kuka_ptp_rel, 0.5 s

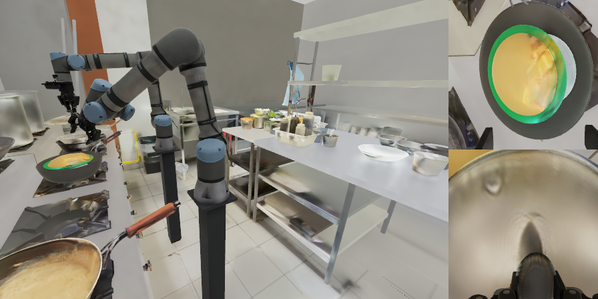R joints -93 -94 -91 -85 90 -51, 513 -521 292, 0 0 -100, 74 -68 0, 35. L joints -124 -104 -112 -17 85 97, 461 -134 199, 45 -40 -80, -59 54 -60, 88. Camera 327 997 461, -49 -81 -33, -85 52 1

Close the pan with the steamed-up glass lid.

R: PTP_REL {A1 15.58, A2 -0.53, A3 -4.28, A4 4.76, A5 0.01, A6 0.15}
R: GRIP(0.2)
L: PTP_REL {A1 7.74, A2 3.88, A3 -7.78, A4 3.67, A5 -0.02, A6 0.01}
L: GRIP(87.2)
